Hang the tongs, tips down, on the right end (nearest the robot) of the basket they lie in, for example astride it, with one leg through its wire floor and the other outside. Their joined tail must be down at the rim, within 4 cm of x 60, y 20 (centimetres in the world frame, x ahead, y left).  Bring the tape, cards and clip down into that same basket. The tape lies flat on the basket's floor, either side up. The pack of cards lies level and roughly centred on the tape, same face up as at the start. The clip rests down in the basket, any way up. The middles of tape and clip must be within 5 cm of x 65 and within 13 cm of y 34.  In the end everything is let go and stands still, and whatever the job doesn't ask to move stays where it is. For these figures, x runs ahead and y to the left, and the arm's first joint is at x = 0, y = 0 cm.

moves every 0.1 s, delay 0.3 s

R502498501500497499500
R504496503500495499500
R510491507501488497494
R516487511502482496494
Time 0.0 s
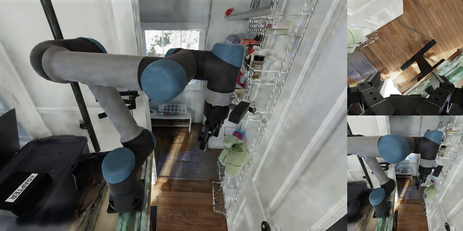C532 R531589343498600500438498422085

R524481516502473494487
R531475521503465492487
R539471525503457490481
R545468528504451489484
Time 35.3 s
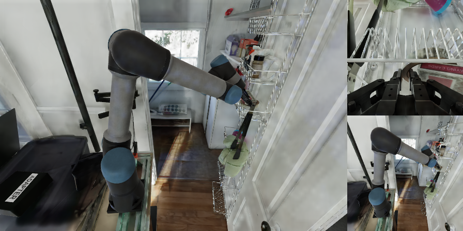C532 R604592421568573489516500599012

R503514500501501507490
R503510500501500505490
R503506498501500503514
R502504496500500501510
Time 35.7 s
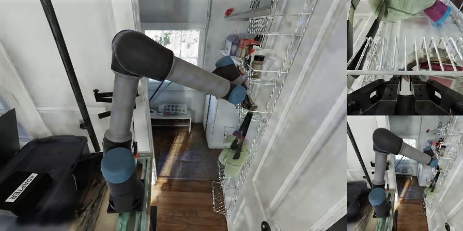C532 R605597421559580490517500599012

R502503495500500501510
R502502495500500500510
R499498499500500500509
R496493503
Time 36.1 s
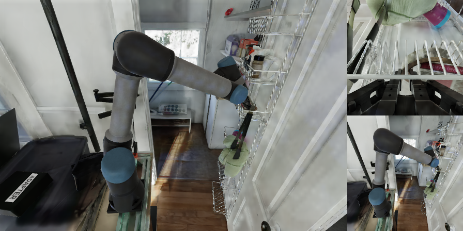C532 R605598420558581490517500599012

R493488507
R491484510
R490480513500500498500
R490478514
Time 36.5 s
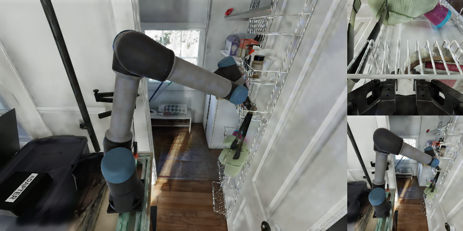C532 R604598420557581490517500599022

R491477513499500494500
R493477511499500492500
R496482508499500493500
R498487505499500494500
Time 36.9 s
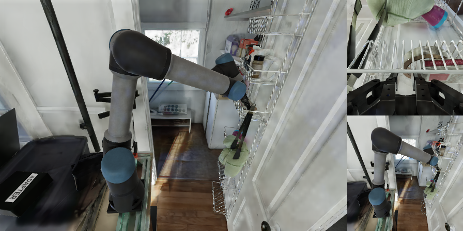C532 R602595422558581490517500599022

R499493503500500497500
R500496502
R500498501
hold
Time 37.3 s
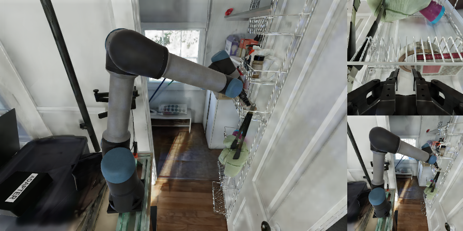C532 R600590424563577489517500599022

hold
R502499506498500500508
R503499512496500500508
R506499521492500500523
R509501529490500501523
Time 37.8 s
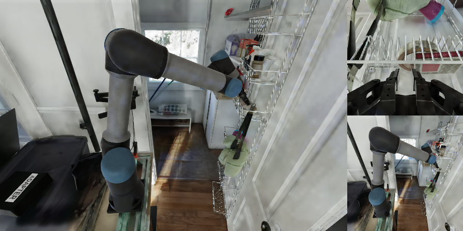C532 R600589425563577489517500599022

R511501534487500501534
R512502538486500502530
R513502540486500502537
R513502541485500502529
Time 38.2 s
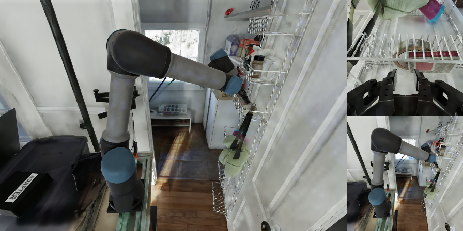C532 R601588429563576485517505598033

R514506535487500502528
R515510529489500502520
R516517519493500503514
R517523511496500503507
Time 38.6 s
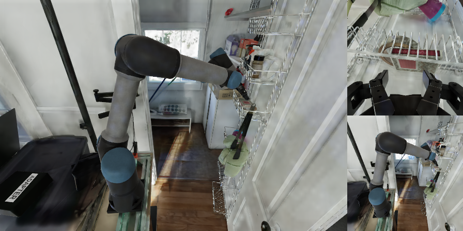C532 R604588438563574477517516597063

R514523501498500503500
R511521494499501503500
R506516487
R503511481
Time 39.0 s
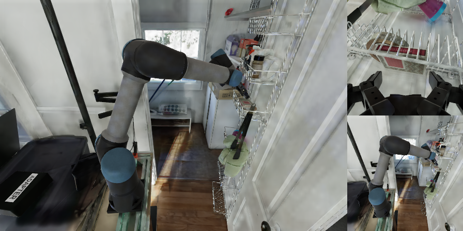C532 R607591443561574472516523596080

R499507477
R497503474499500500500
R496499475499499499500
R496496476499499498500
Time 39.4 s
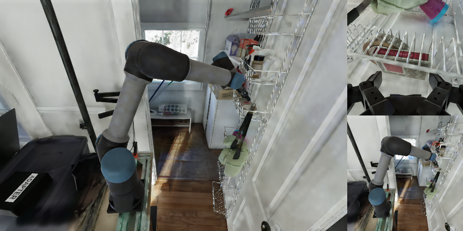C532 R609594441560575471517524596080

R497497482
R498498487
R499499492
R500500495
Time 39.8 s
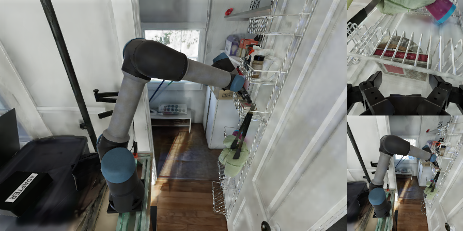C532 R608594436561574471516524596080

R501500496
R501500497
R501500498
hold
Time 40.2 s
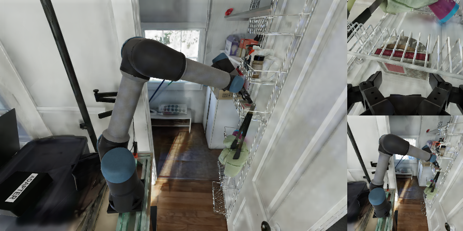C532 R607593434562573471516524596080

hold
hold
hold
hold
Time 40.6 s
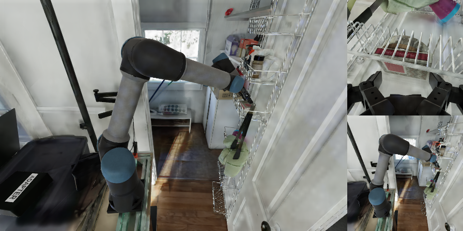C532 R608593433561573471516524596080

R496496503
R493491505
R483481508504500497500
R474472510508499494500
R461463510514499488491
R451458509519498484491
R440454508517498479480
R432451507514498475480
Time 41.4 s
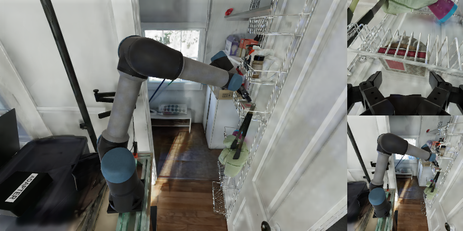C532 R604590434563573473517522596080

R426445506507498469469
R423440505502498464474
R437432503497498459479
R451425501494499456485
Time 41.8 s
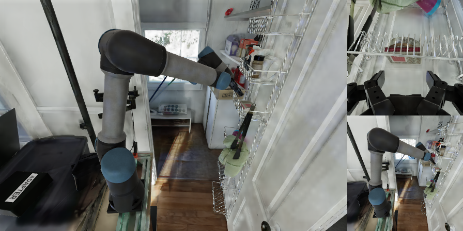C532 R591579436574565483517506598068

R470420499493500454492
R484418498492500453500
R493426498493501456500
R498434498493501460500
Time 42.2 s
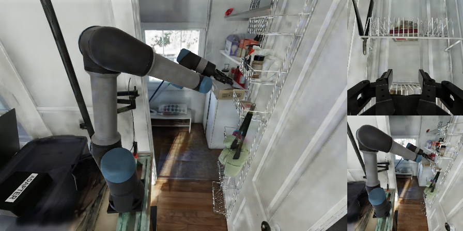C532 R577562437592537485516501599045

R500449498495501468500
R501462499496501476500
R501476500497501484500
R501487500498500491500
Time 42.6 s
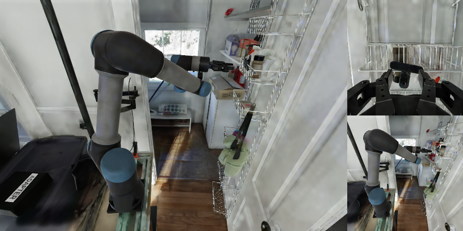C532 R574541436599496484516500599045

R501494501499500495500
R501498502
R501500502
R502501502
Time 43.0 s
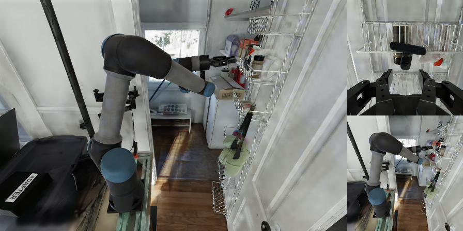C532 R574535436597484483517500599045

R501502502
R501502502
hold
hold
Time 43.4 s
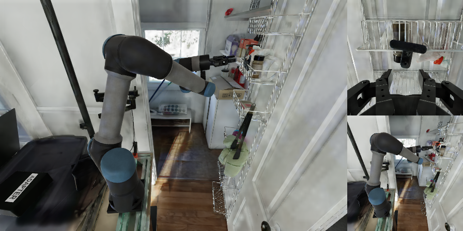C532 R574535436597482483517500599045

hold
hold
hold
R503500499503500499500
